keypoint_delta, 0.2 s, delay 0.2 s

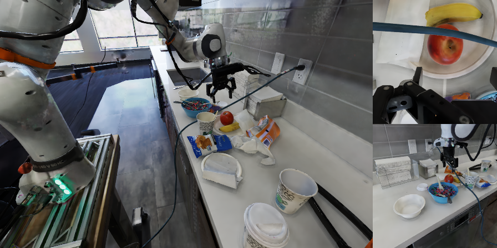R 176 365 756, 18 97 -13, -95 14 -26, 88. Camera 496, -2 55 83, 100 3 0

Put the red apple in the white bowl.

R507507503507497497498501499
